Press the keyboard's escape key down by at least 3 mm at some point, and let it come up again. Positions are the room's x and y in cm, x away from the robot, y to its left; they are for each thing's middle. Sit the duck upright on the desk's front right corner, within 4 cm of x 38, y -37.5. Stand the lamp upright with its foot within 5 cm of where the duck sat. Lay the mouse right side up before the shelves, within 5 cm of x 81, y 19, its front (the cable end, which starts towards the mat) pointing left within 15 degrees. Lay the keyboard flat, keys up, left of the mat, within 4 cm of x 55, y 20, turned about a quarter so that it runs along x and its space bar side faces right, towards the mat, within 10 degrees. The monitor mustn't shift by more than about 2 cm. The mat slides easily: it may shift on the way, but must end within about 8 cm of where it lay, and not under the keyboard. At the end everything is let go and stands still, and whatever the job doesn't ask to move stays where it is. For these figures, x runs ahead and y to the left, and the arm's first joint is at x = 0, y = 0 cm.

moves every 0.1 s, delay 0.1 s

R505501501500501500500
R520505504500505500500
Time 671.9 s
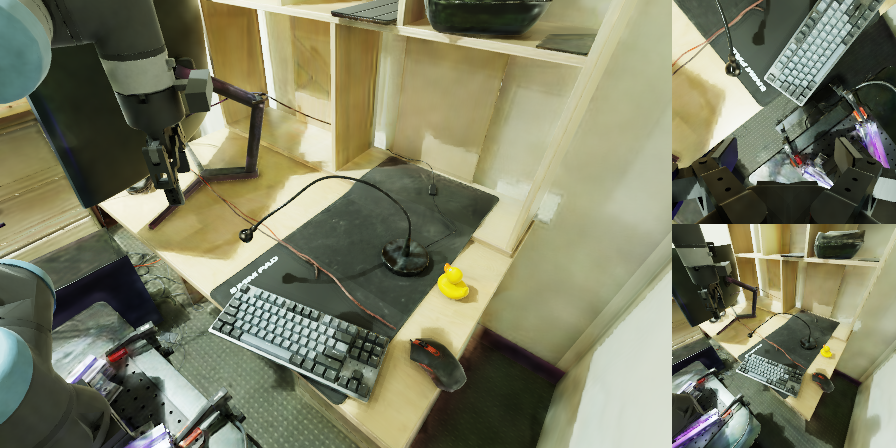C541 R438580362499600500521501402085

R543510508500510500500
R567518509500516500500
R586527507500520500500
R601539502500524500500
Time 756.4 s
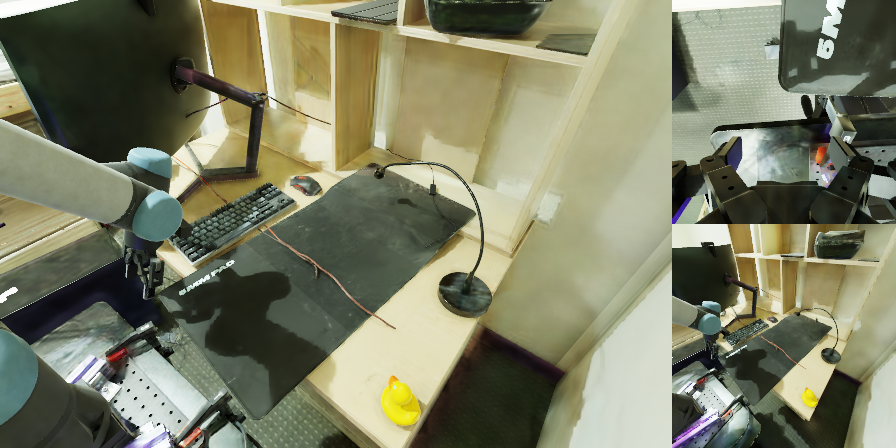C541 R390653370471591469574500432077

R500501498
R500501498
R499502498
R499502498
R500501499
hold
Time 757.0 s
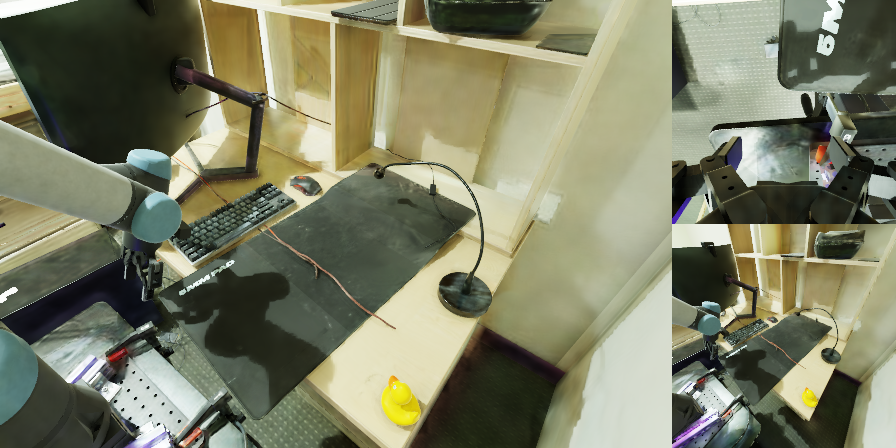C541 R390653370471591469574500432077

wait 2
R501505498500500500460
R502509497500500500460
R503512497500500500460
R504511497500500500460
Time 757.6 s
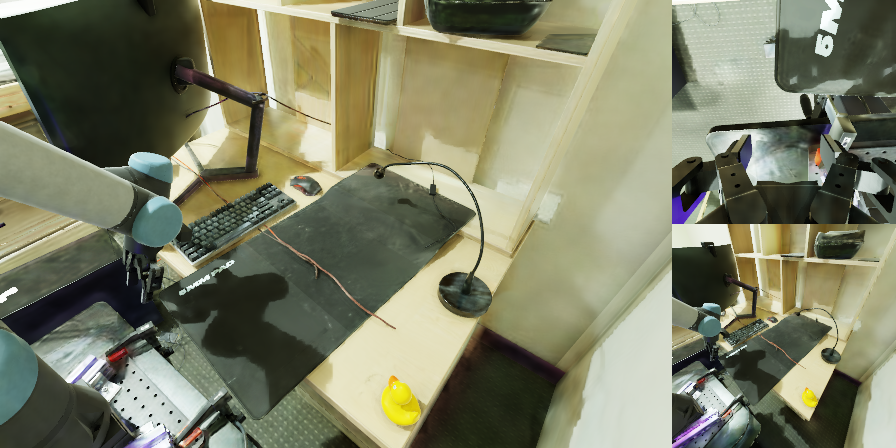C541 R390655369471591469574500432046

R504512497500500500460
R504512496500500500464
R503512497500500500478
R503511497500500500493
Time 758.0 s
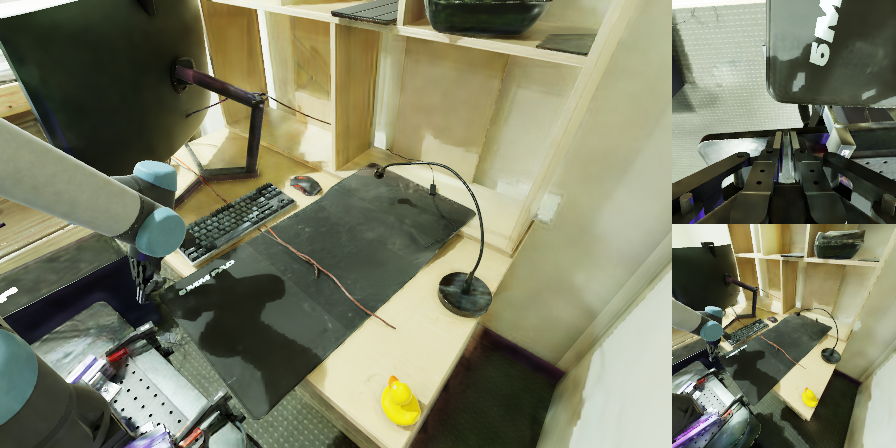C541 R392659368471591469574501432004

R503512497
R503512497
R502512498
R501511499
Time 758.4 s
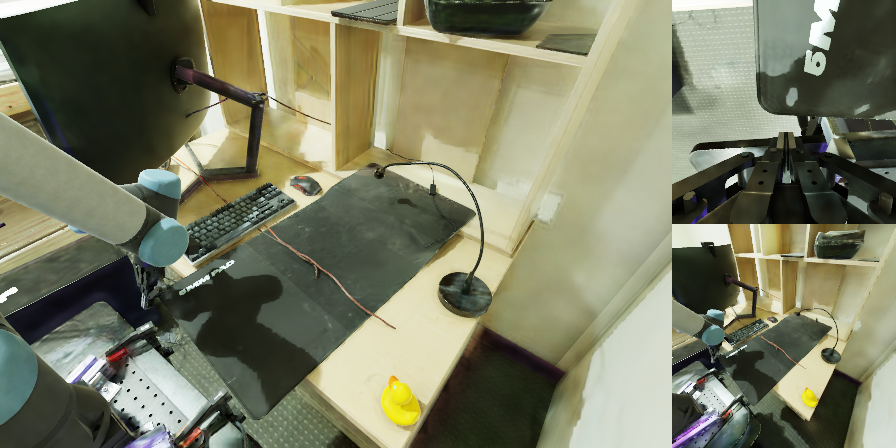C541 R393664367471591469574501432002

R502511499
R502511499
R505508500
R507504502
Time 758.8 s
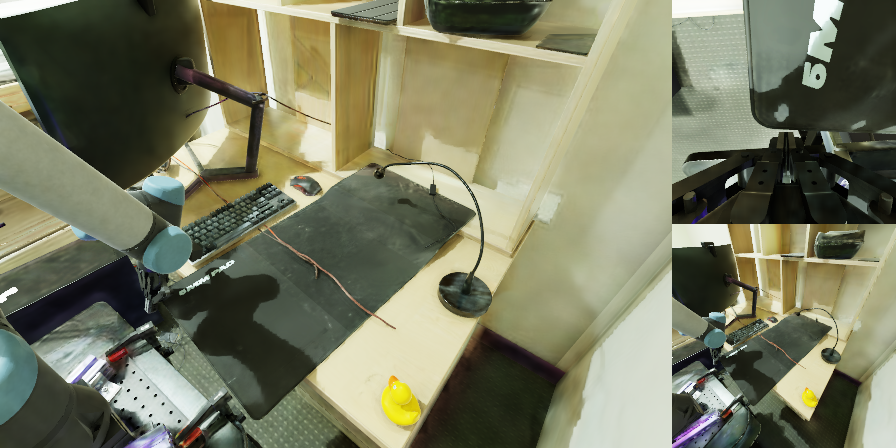C541 R393667367471591469574501432002

R511501502
R513500502
R514500500
R514500500
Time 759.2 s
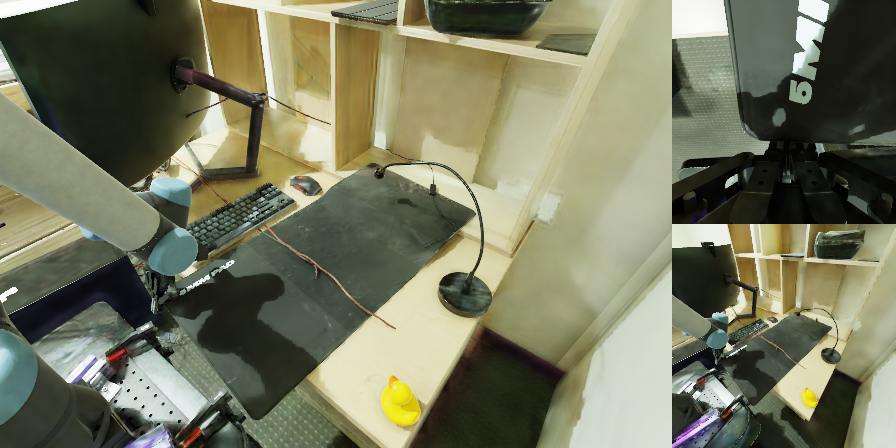C541 R397667368471591469574501432002

R515500500
R515500501
R515500501
R515500501
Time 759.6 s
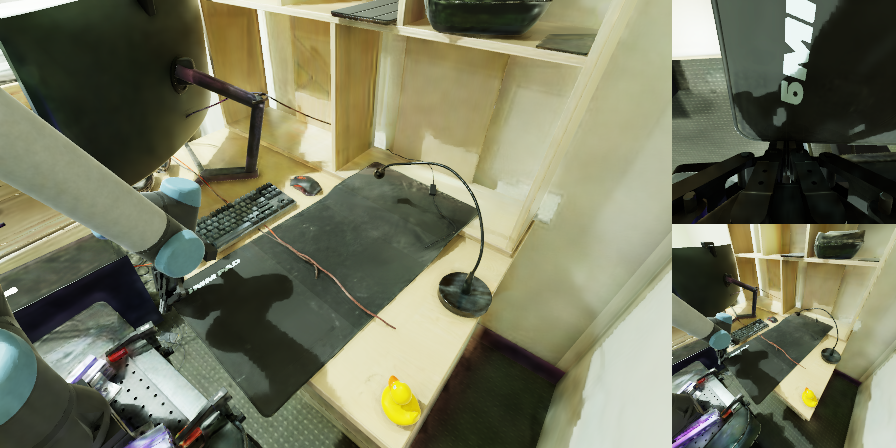C541 R402667367471591469574501432002

R515500501
R515500501
R515500500
R515500500
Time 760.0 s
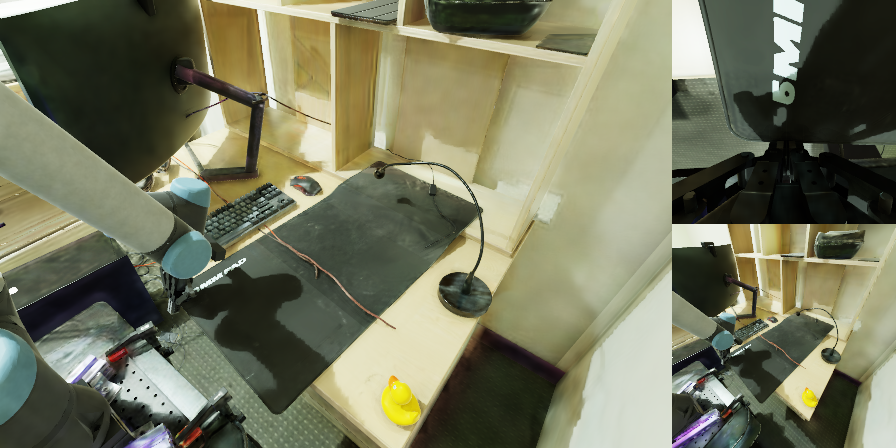C541 R407667367471591469574501432002

R515500500
R515500501
R510500501
R509500501
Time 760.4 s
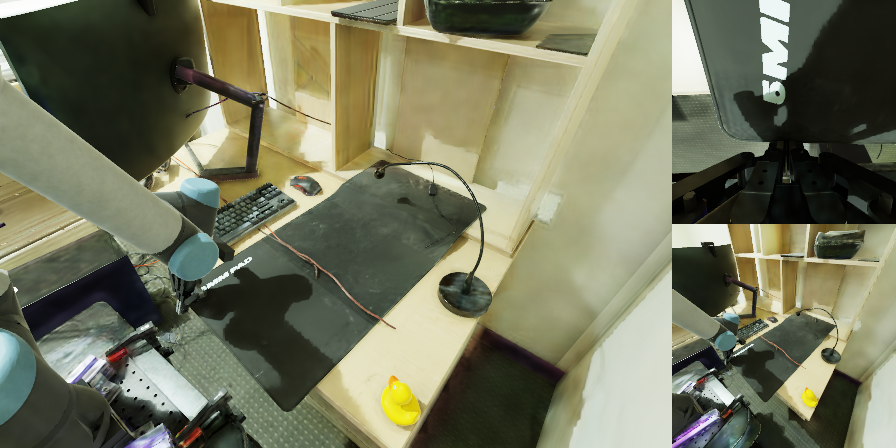C541 R412667367471591469574501432002

R509500501
R511500501
R510501501
R509501500
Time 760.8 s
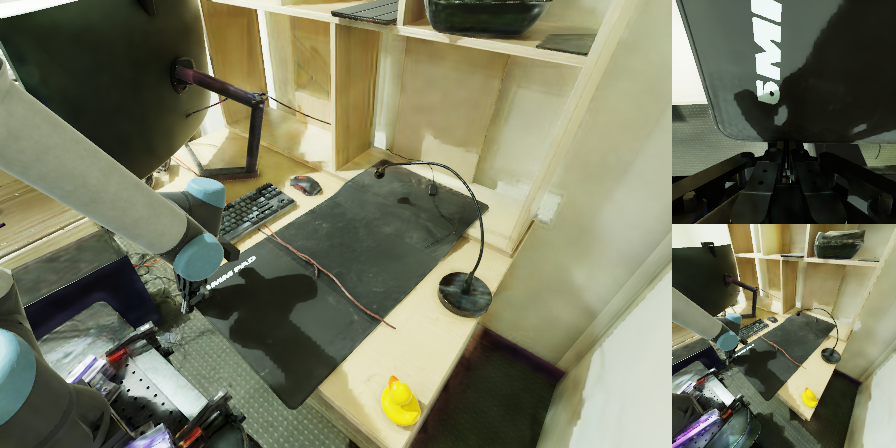C541 R414668367471591469574501432002

R509500500
R508500501
R507500501
R507500501
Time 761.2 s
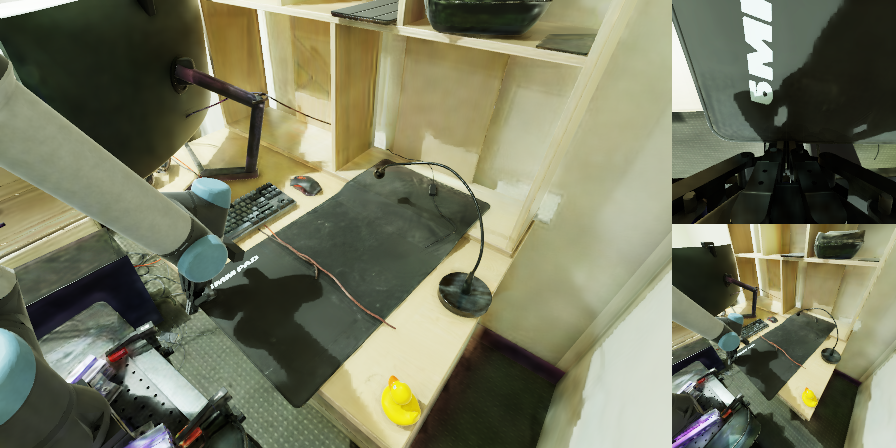C541 R417668367471591469574501432002

R507500501
R507500501
R506500501
R505500501
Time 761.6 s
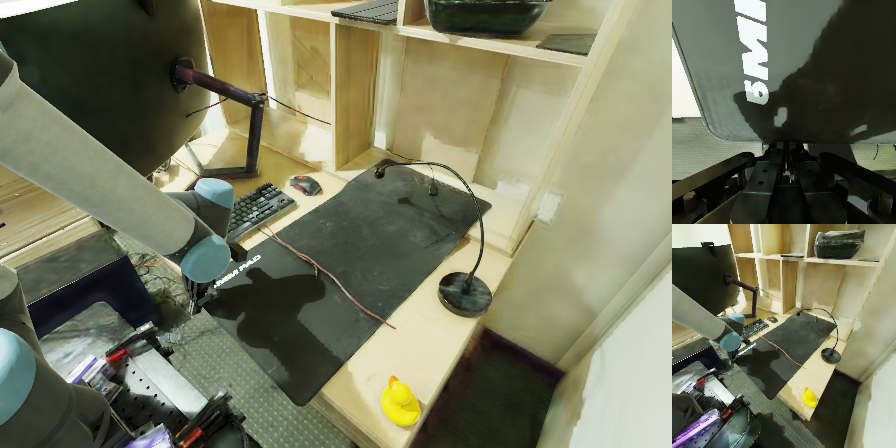C541 R419668367471591469574501432002

R504500501
R504500501
R505500501
R505500501
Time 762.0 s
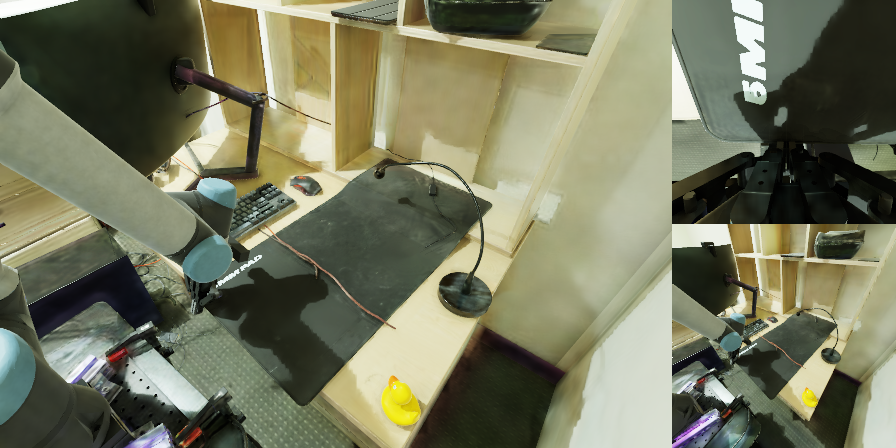C541 R419668367471591469574501432002

R505500501
R504500501
R504500501
R505500501
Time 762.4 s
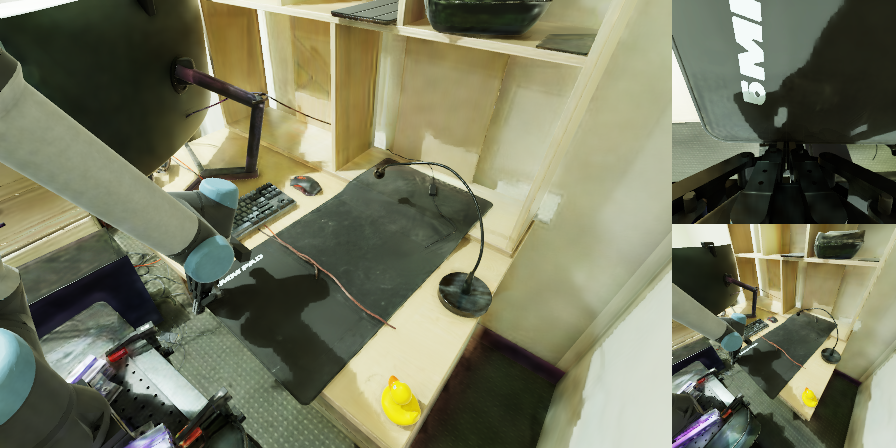C541 R420668367471590469574501432002

R505500501
R505500501
R505500500
R504500500
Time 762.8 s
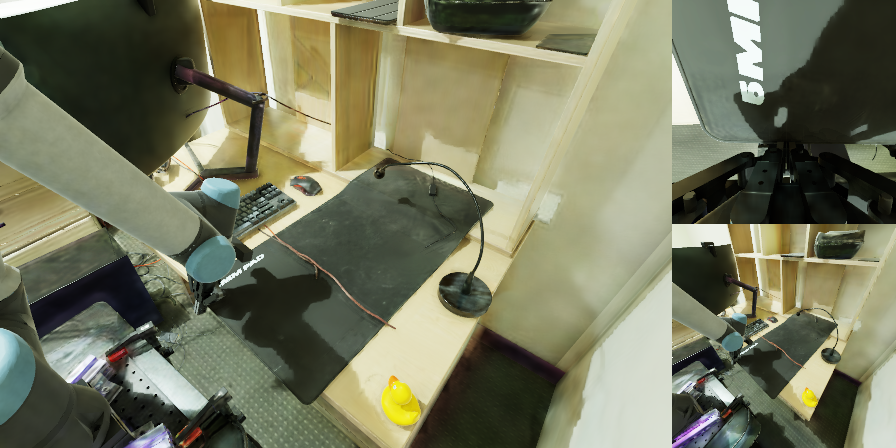C541 R421668367471591469574501432002

R503500501
R502500501
hold
hold
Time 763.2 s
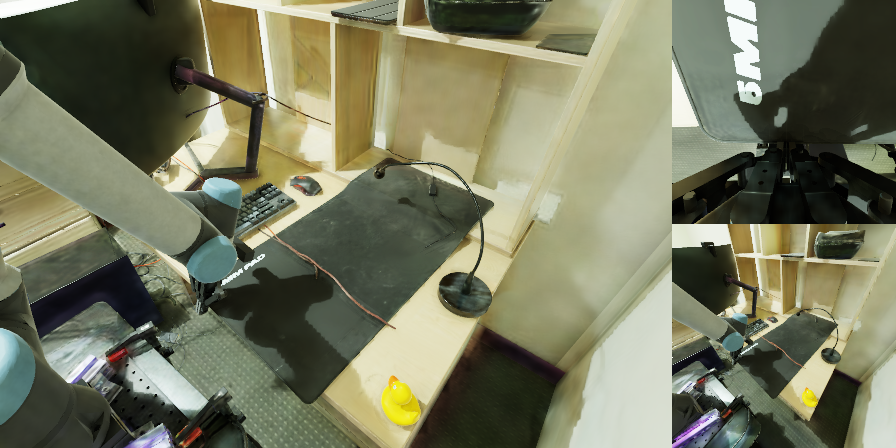C541 R422668367471591469574501432002

hold
hold
R498497498500500500514
R496494496500500500509
R495491495500500500524
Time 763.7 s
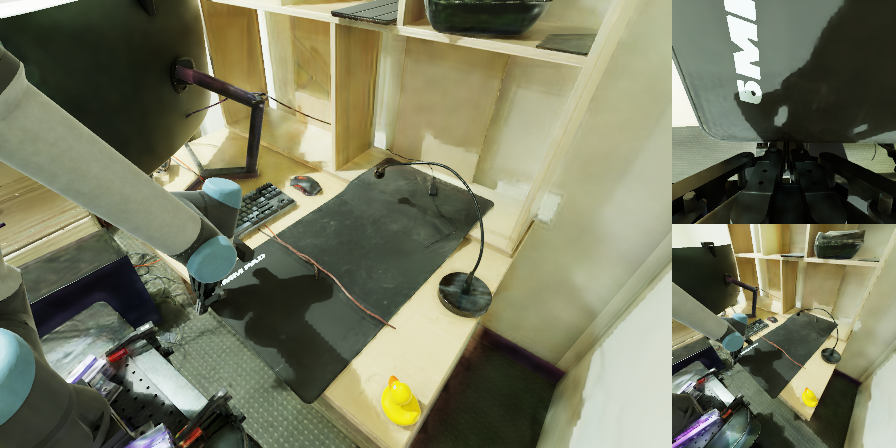C541 R422667367471591469574501432007

R495491495500500500512
R497489497500500500534
R498489498500500500522
R499488499500500500539
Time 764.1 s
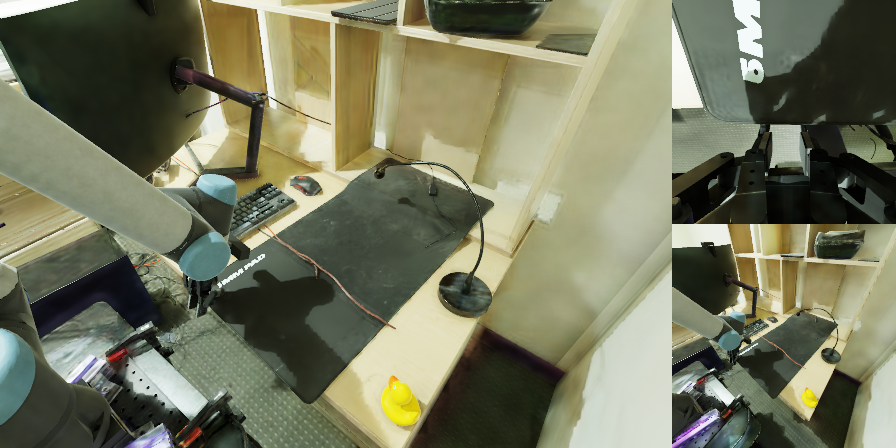C541 R421664365471591469574501432032

R499488500500500500527
R500487500500500499540
R500487500500500499530
R499492500500500500519
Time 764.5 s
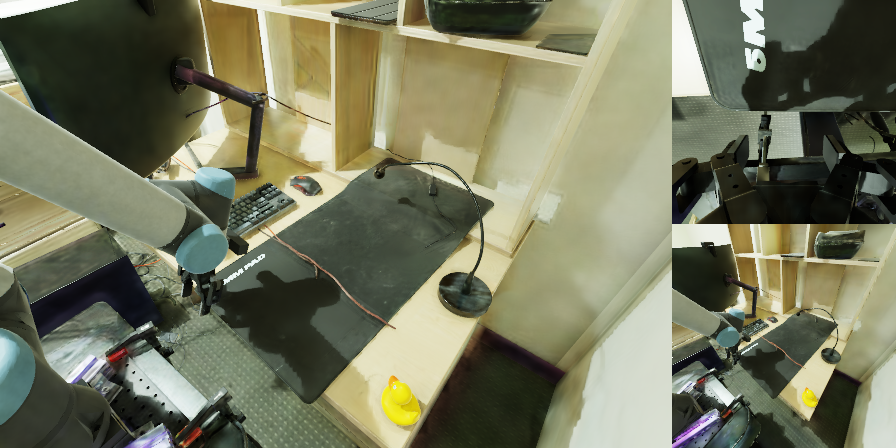C541 R420660365471591469574500432072

R499496501500500500507
hold
hold
hold
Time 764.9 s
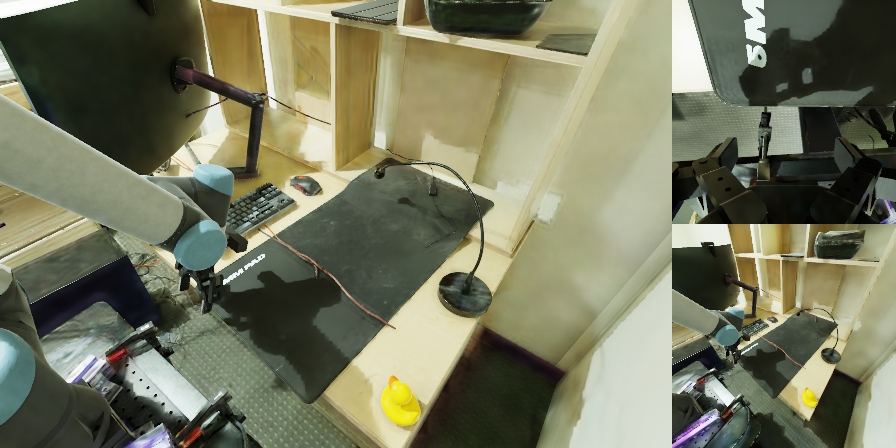C541 R420659365471591469573500432085

R501491509503499497500
R502470531509498490500
R499441556517496483500
R490418569523495480500
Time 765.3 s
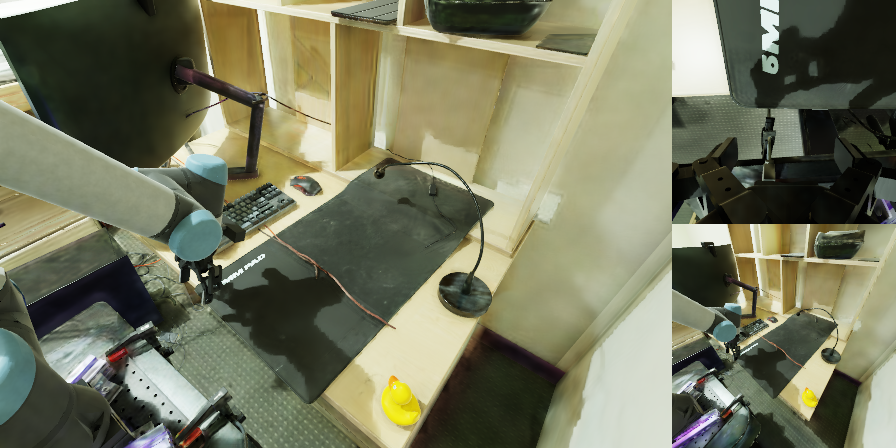C541 R421649375482596477575498434085

R481413564525495482500
R481433543519496488500
R489467520509498494500
R496491505
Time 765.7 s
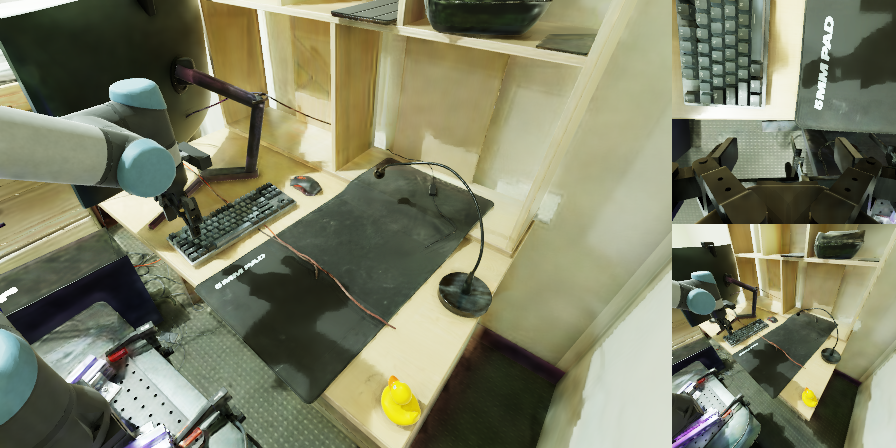C541 R416626392499600499578500437085

hold
hold
hold
hold
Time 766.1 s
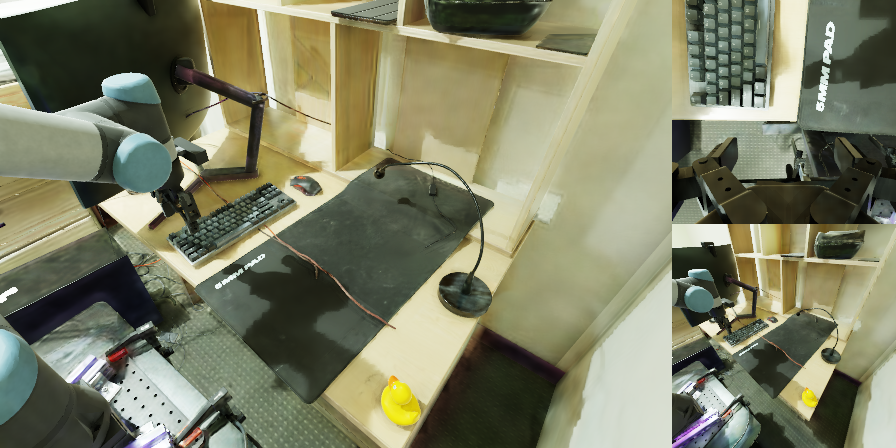C541 R416625392500600500578500438085

hold
hold
hold
hold
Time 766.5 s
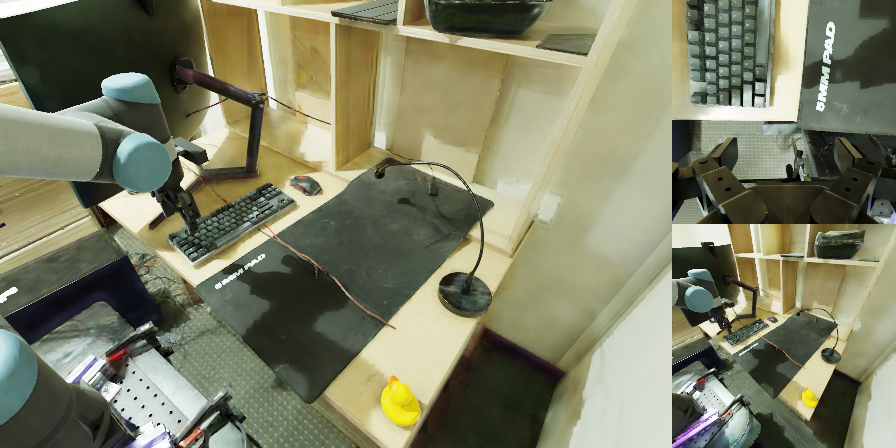C541 R416625392500600500578500438085

hold
hold
hold
hold
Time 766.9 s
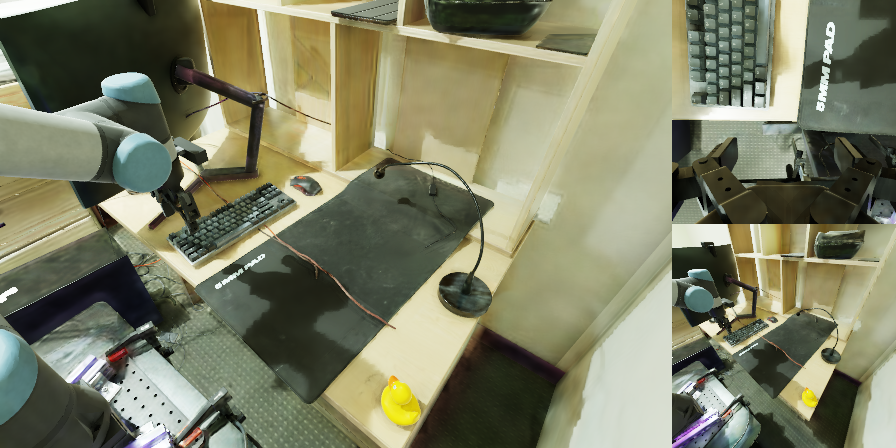C541 R416625392500600500578500438085

hold
hold
hold
hold
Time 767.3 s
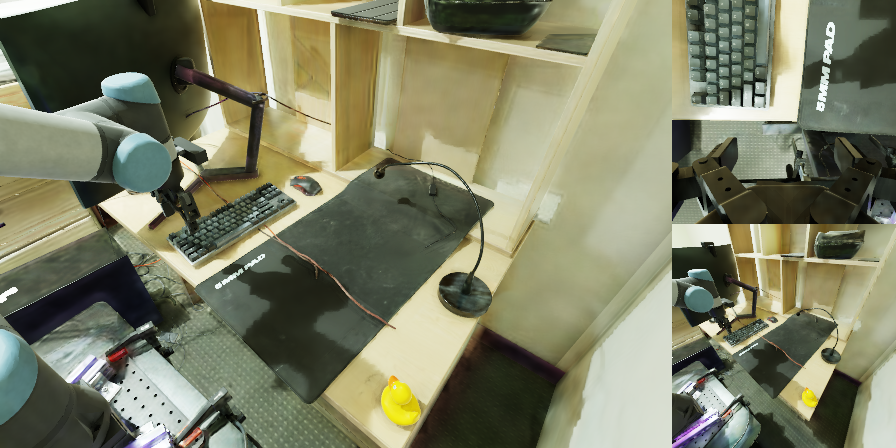C541 R416625392500600500578500438085

done
